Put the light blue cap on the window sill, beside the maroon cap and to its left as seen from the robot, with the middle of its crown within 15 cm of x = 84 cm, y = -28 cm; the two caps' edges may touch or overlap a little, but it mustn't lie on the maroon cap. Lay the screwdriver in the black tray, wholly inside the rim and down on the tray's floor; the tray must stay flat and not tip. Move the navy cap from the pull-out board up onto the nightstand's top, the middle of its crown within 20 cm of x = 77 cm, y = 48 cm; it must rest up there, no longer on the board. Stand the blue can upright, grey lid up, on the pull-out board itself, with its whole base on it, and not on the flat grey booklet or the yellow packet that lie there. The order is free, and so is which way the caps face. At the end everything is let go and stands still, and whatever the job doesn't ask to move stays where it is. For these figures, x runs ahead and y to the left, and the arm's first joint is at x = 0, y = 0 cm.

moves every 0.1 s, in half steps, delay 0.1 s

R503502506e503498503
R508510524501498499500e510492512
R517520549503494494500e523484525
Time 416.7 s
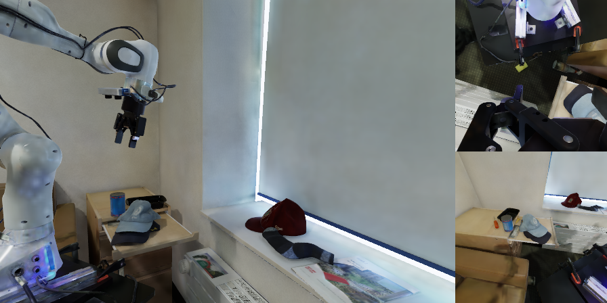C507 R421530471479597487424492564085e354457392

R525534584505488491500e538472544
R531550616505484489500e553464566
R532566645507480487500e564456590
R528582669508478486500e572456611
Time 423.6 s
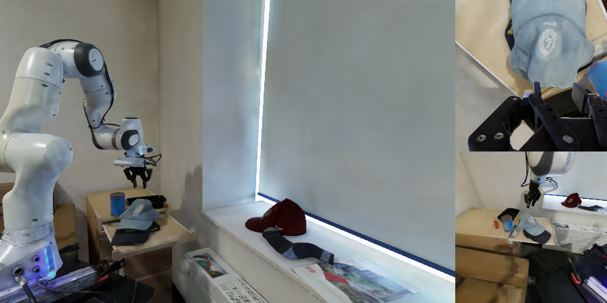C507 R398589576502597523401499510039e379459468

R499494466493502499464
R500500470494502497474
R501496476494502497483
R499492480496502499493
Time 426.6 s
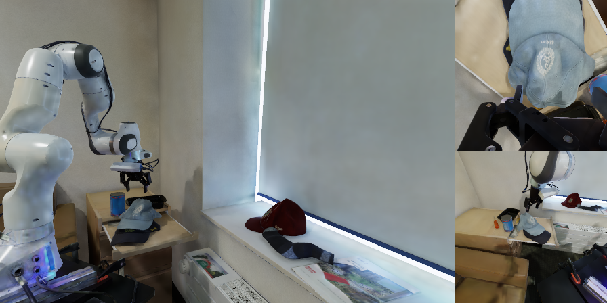C507 R396597571503598518401500513085e378460470

R502504518
R502504518
R503504517
R502506516
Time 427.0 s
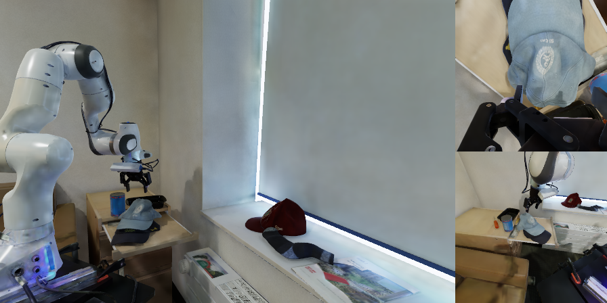C507 R396597572503598519401501514085e378460470

R502506510
R500504506
hold
hold
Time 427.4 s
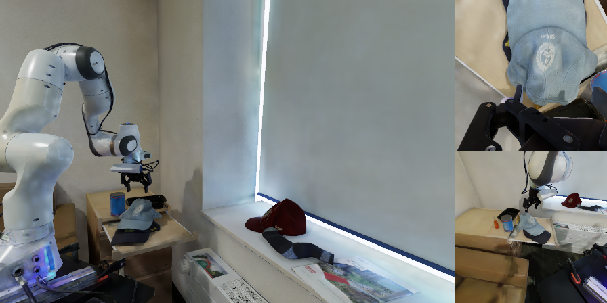C507 R396598573504598520401501514085e378461472

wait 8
R502526504
R503556511
R505576515
R503572517
R505570521
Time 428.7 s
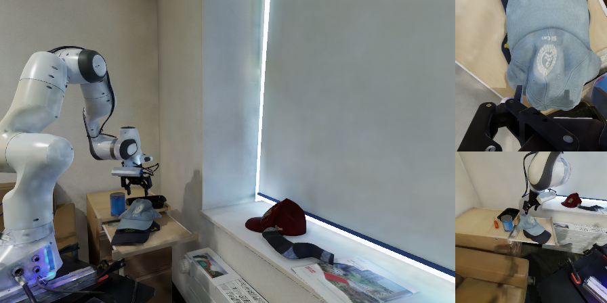C507 R396603574504598520401501514085e378464475

R504560523
R504552523
R503544520
R502538518
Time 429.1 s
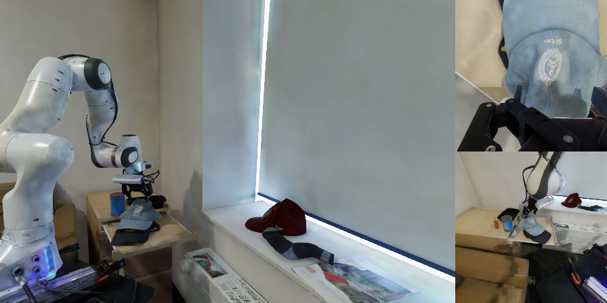C507 R397612575504598520401501514085e379469481

R502532516
R500528514
R500528514
R500526514
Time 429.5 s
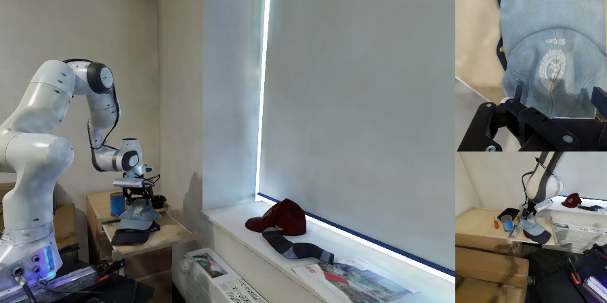C507 R397616576504598520401502514085e380471484

R499526513
R499520510
R499516510
R499510507503502503460
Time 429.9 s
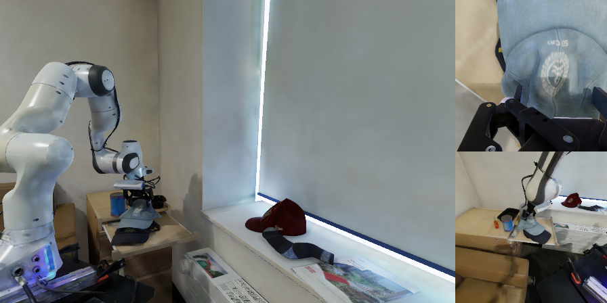C507 R397618577504598520401502514085e380473485

R499506507503502503460
R499506507500502503460
R499508504500502503460
R499508504500502503460
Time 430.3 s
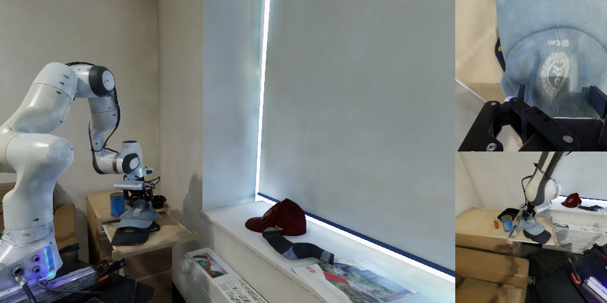C507 R397618577504598520401502514078e380473486

R497506503500502503460
R499504501
hold
hold
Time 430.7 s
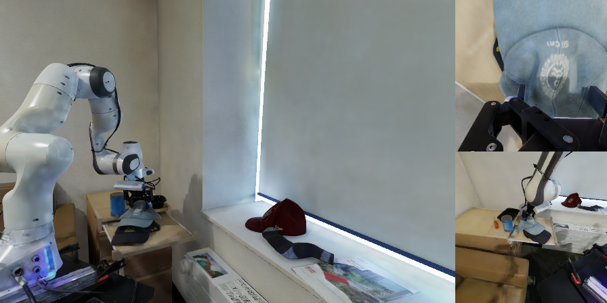C507 R397619578504598520401501515078e380474486

hold
R500456500
R500412500
R500372497
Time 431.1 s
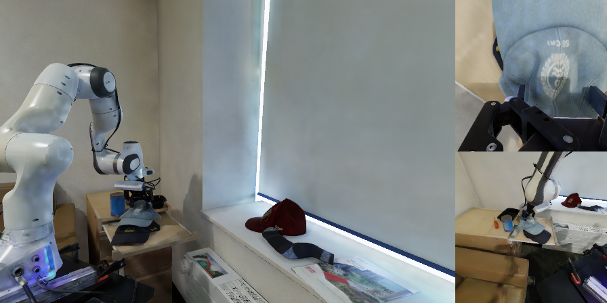C507 R397618579504598521401500516078e380473485

R498342487
R498328482
R498326473
R499374466
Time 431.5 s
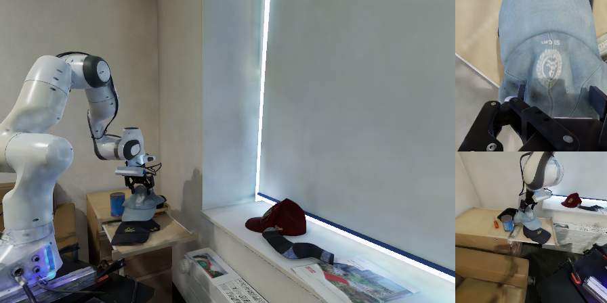C507 R397599582503597523401500515078e379466478

R499424463
R500468462494498497490
R500492465493498499490
R502496469494498497490
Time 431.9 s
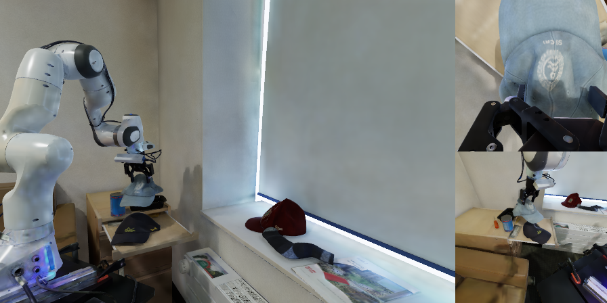C507 R397587582503597523401499515078e378460470

R503492473
R502488477
R499486483
R498488490
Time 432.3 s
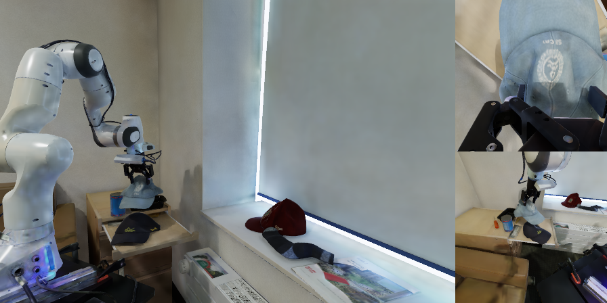C507 R397588579503598521401500515078e378460469

R497492494
hold
hold
R503504503
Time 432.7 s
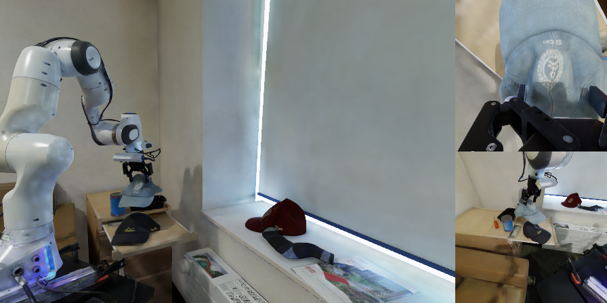C507 R397586578504598521401501514078e377458467

R502504504
R502504504
R500504506
R500504506
R500504506
R500504506
R500504506
R528504496500508500490
R559504487503516500490
R583504479503520500490
R595504474504524498490
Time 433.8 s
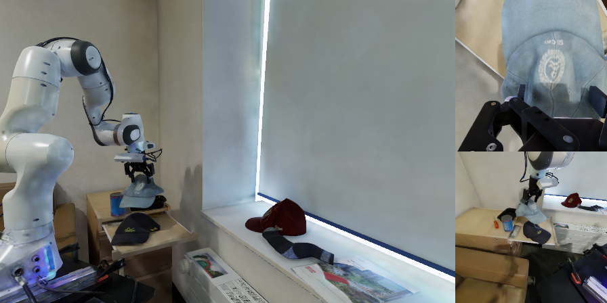C507 R401586576505598520402501518078e378458467

R595504471506524500490
R591502473507524498490
R588502473508524500490
R588502473508524500490
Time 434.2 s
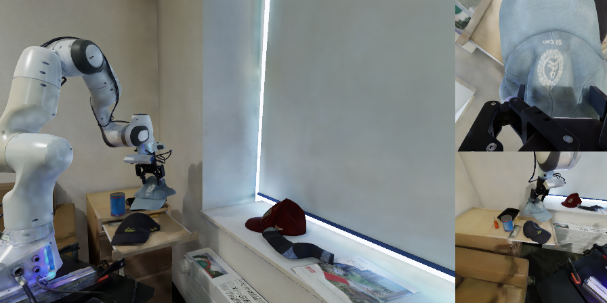C507 R416587572508598520404502529078e381458466

R587500472508524500490
R588500473508526500490
R588500473508526500490
R587502475508526500490
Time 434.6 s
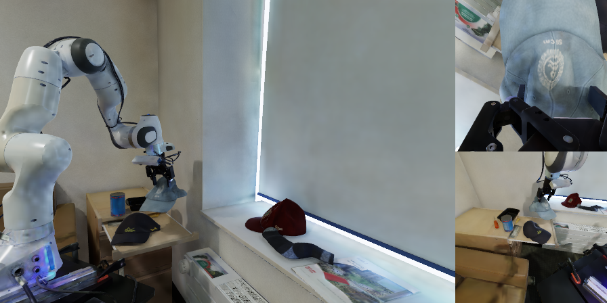C507 R430587567512597520408503540078e384458466

R588504476508526500490
R590506477508526500490
R590506477508526500490
R591506481508526500490
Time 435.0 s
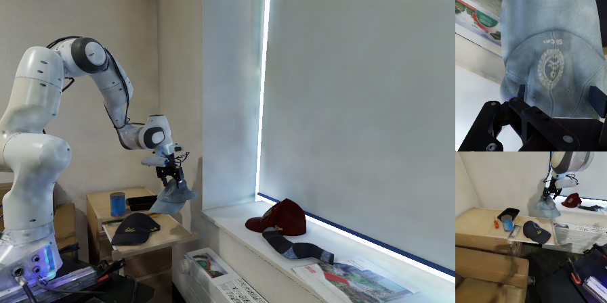C507 R444587562515597520414503551078e386459465

R594504484508526500490
R596504488508526500490
R599504494508526500490
R602506499510526498490
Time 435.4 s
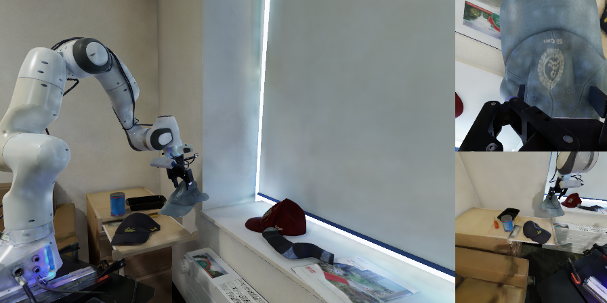C507 R457587557518596519421503561078e389460466

R602506502510526498490
R604508509510524498490
R605508516508524500490
R605508522507522498490
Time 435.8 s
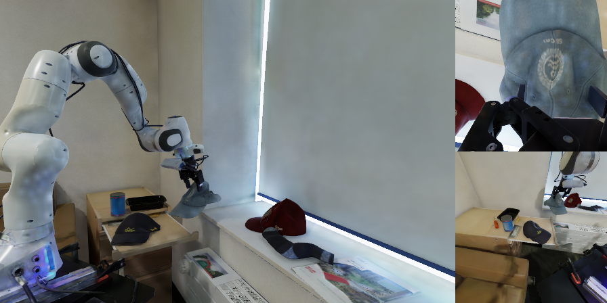C507 R471587555522596519428503570078e393462468

R604510532506516500490
R602510541504510501490
R599512543503506503490
R597512555
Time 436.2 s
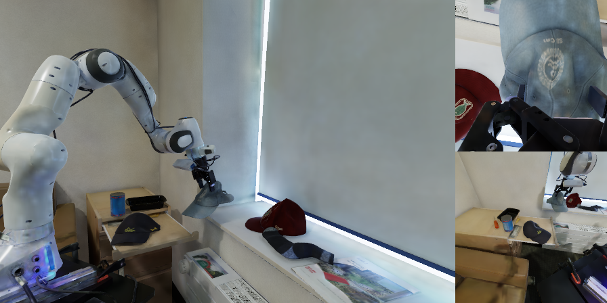C507 R486587557525595519434503575078e399467473

R593512562
R589512569503498506490
R587516576504498504490
R588518579504498504490
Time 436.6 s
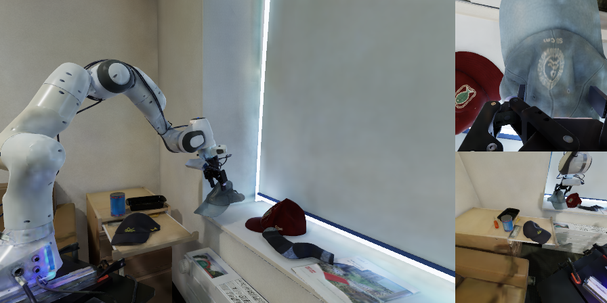C507 R499588563526595518435503576078e405475478

R585522579504498504490
R583532578504496504490
R582542577506496505490
R577548572506496505490
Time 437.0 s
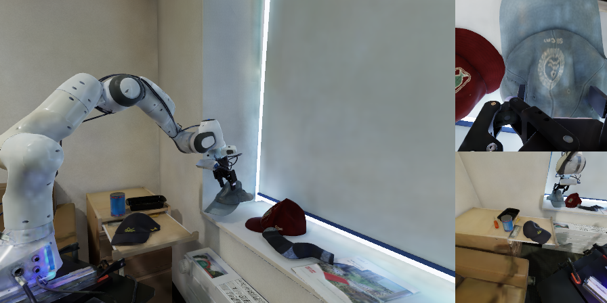C507 R510590571526595517435504576078e412486483

R561540560506498505490
R544544547506498505490
R528544537506498505490
R518544531506498505490
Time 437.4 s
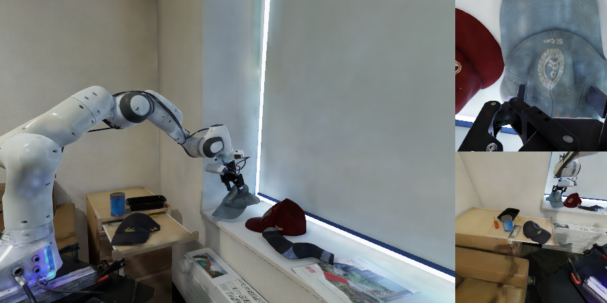C507 R518596577526595517435504576078e418499487

R512538525507498504490
R511532521509498505490
R510526518509498505490
R510522518509500505490
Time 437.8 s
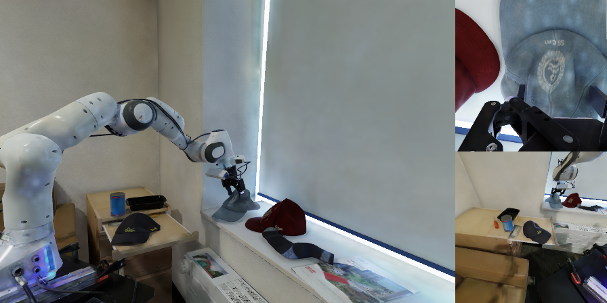C507 R519602578526595516435505576078e420505488

R510520515509498505490
R509520517507498504490
R508520515507498504490
R506514514507498504490
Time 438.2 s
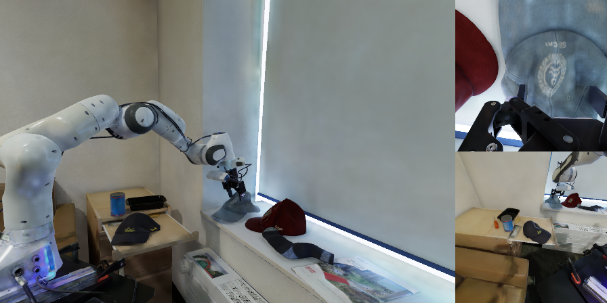C507 R519604579525595516435504576078e420508488

R506508514507500504490
R506504514509500505490
R506502511509500505490
R505502510509500505490
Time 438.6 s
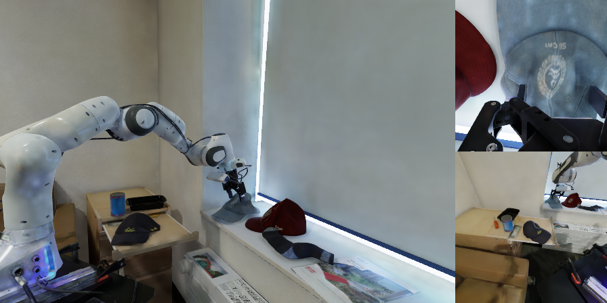C507 R520606579526595517435504576078e421509488

R505504510507500504490
R503504508506498503490
R503502508
R500502506
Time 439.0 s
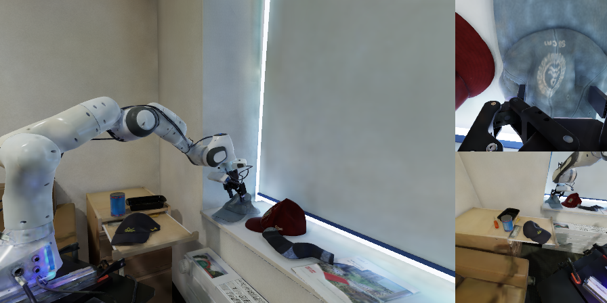C507 R520606580524595519435501576078e422510488

hold
hold
hold
R500500500500500500514
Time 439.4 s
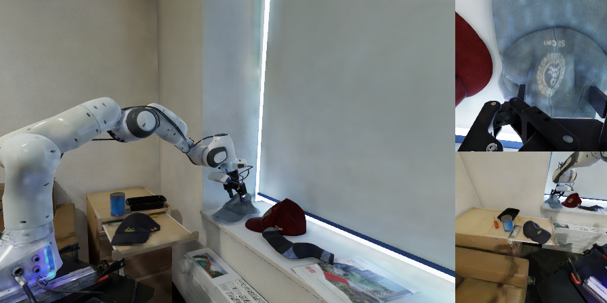C507 R520606581524595520434500576078e422511488

R500500500500500500507
R500500500500500500507
hold
hold
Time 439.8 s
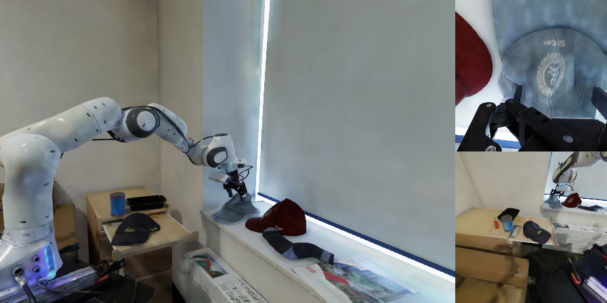C507 R520606581524595520434500575085e422510488

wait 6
R488460489
R478420479
R449396461499500501500
R420384439496500504500
R398406424493500507500
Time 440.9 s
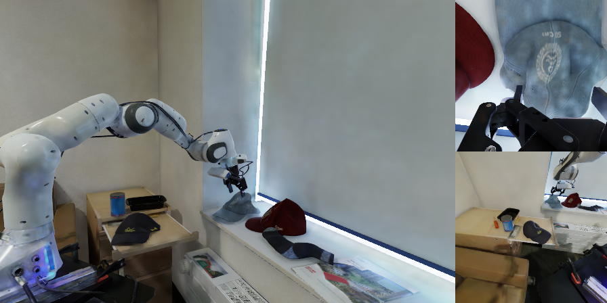C507 R520598581524595521434500575085e420504487

R385432412490500507500
R387456408489500506500
R389470405489500506500
R392476404489502506500
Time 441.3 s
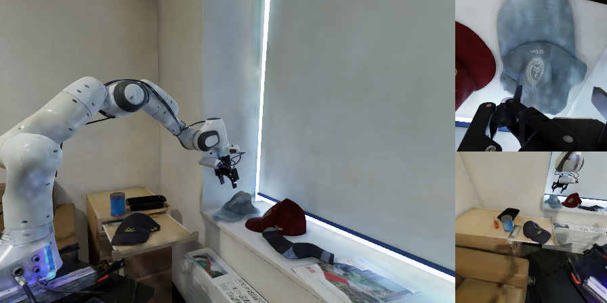C507 R507588575520596520434498575085e413487483

R402474408490502505500
R422476422492502503500
R433476429493502502500
R441478434493502499500
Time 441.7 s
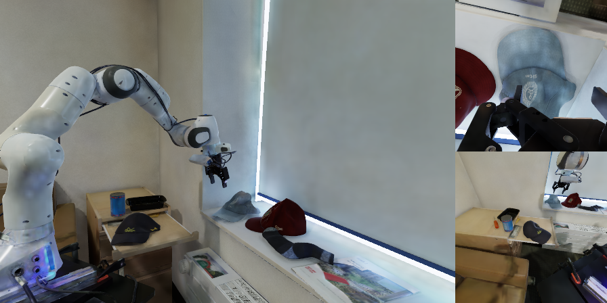C507 R496585568517597517434498575085e407477479

R447482439493502499500
R453484445493504499500
R459484450494504500500
R463484455496504499500
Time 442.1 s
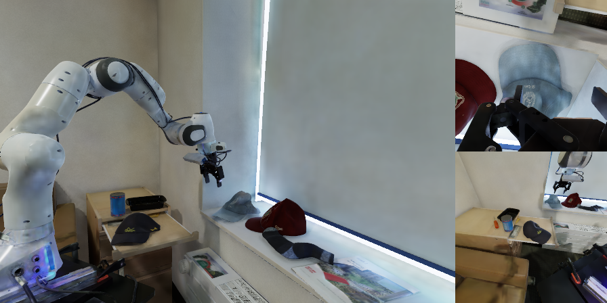C507 R490584563515598516433498574085e404472476

R467486456494504497500
R469486457494504497500
R469486460494504497500
R470488461496504499500
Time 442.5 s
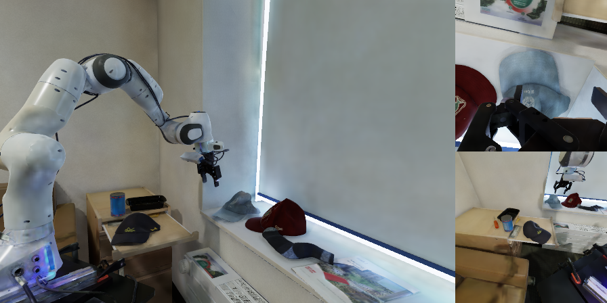C507 R487583561515598515433499574085e402470474

R476488464497504497500
R482490467497504497500
R485490469497504497500
R488492472496504496500
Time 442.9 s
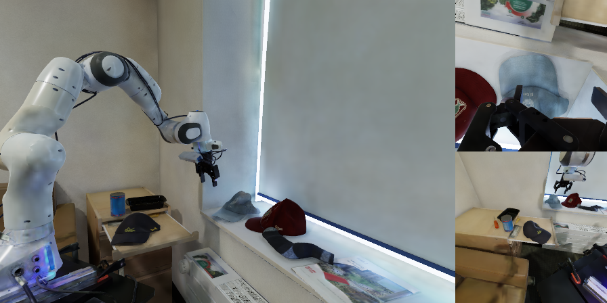C507 R486583560514598515433498574085e401468473

R489492473496504496500
R489492473496504496500
R486494476
R490496482
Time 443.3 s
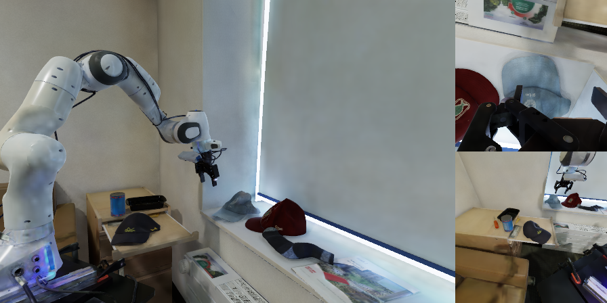C507 R485582558516598514434500575085e400468472

R493498488
R497500494
hold
R503502503
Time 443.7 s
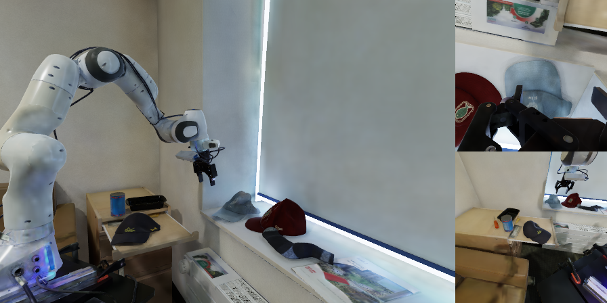C507 R484581556516598513434501575085e399466470

R504502504
R504502504
R504502504
R504502504
R504502504
R504502504
R504502504
R458512542499492501500e493508513
R330534629496470502500e467516538
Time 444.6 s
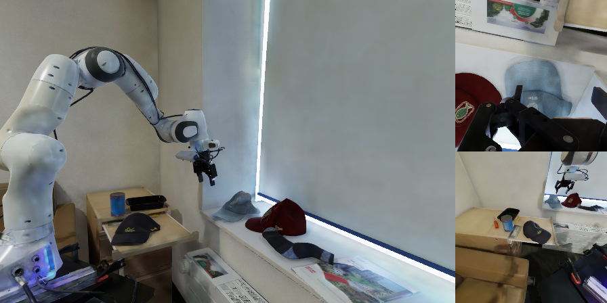C507 R483581556516598513434501575085e398466471

R336534626497472503500e469516539
R185556693493450504500e436526563
R264544638494462503500e452524548
R127558658493442504500e424530561
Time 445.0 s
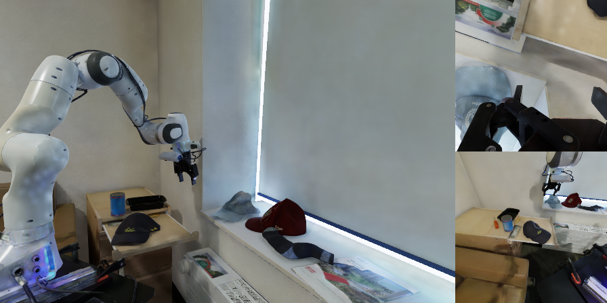C507 R452586577512598513421501562085e392467476

R233542604494458503500e446524543
R123548596494444503500e420530548
R239534557496462502500e444524533
R183534537497456503500e432526532
